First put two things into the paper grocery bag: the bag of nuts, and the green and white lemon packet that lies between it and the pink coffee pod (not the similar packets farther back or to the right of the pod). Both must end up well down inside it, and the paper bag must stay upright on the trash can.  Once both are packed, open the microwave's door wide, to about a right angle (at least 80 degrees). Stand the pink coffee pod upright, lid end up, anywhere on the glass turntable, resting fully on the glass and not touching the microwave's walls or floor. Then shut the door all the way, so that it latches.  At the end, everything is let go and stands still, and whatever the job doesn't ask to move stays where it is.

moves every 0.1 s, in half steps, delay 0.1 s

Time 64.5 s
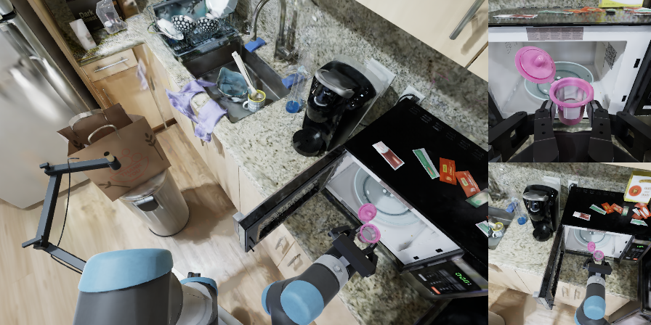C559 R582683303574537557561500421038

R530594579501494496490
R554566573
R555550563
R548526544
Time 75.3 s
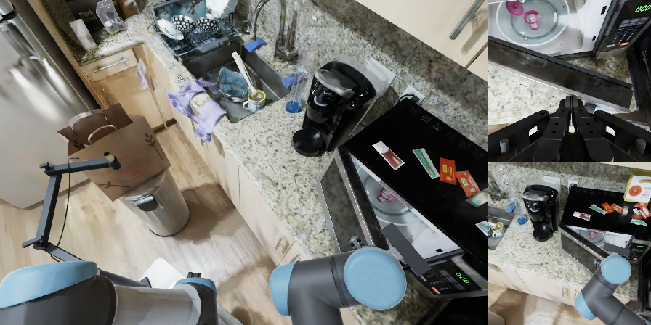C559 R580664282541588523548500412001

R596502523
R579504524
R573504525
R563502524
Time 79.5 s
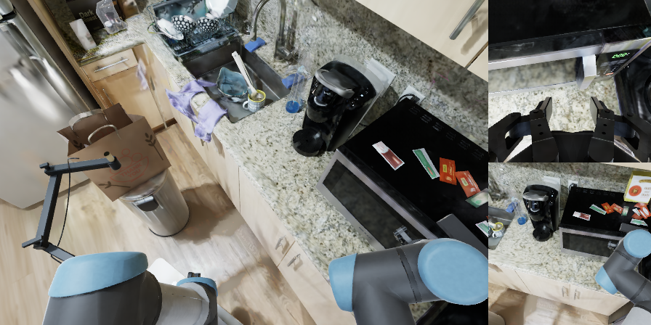C559 R596654281541588523548500412059

R491498495500500500526
R496504497500500502515
R496502497
R496502497
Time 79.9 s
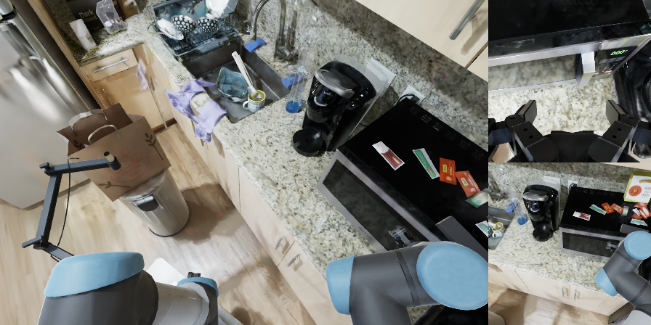C559 R596654281541588523548500412085

R496502497
R496502497
hold
hold
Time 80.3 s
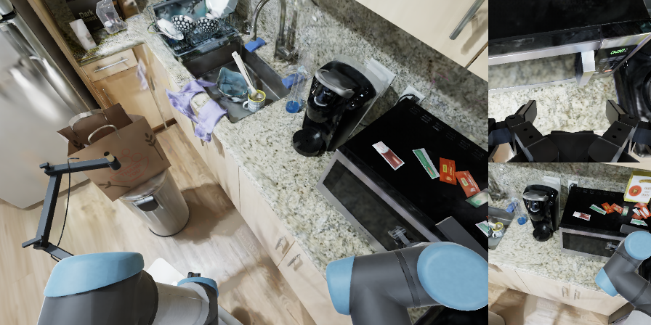C559 R595654281541588523548500412085

hold
hold
hold
hold
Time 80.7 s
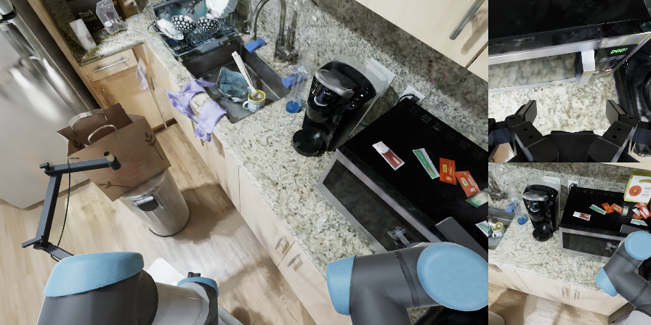C559 R595654281541588523548500412085

hold
hold
hold
hold
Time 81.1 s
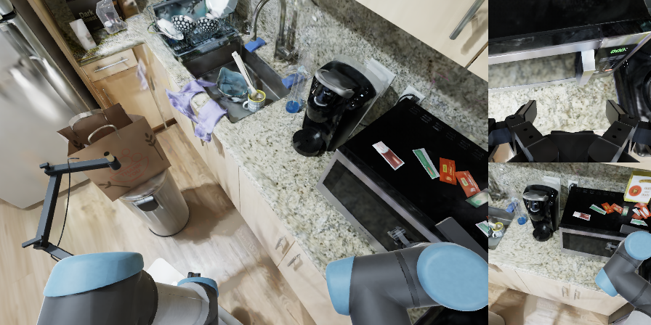C559 R595654281541588523548500412085

done
